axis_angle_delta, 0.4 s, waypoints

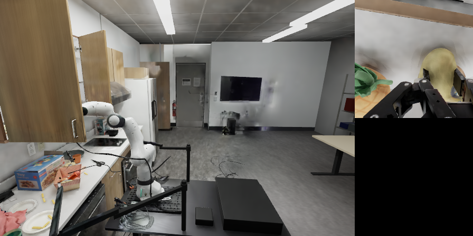R 794 207 551, 68 22 -70, -30 95 1, 36. Camera -377 1211 887, 9 -97 -23, -100 -10 0

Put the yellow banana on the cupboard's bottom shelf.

position: -0.1 -0.2 0.3; rotation: -0.93 -0.36 -0.07 0.2; gripper: 0.0
